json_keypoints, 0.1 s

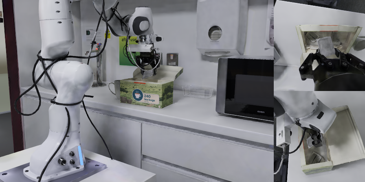R 573 43 155, 20 3 -98, -14 99 0, 63. Camera -584 -825 321, 76 63 -18, 64 -77 0
{"arm": {"points": [548.2, 39.3, 272.3, 578.7, 1.5, 154.9, 566.6, 84.1, 154.8]}}

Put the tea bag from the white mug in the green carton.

{"arm": {"points": [546.4, 40.7, 238.7, 574.4, 22.6, 121.3, 567.9, 66.3, 121.3]}}
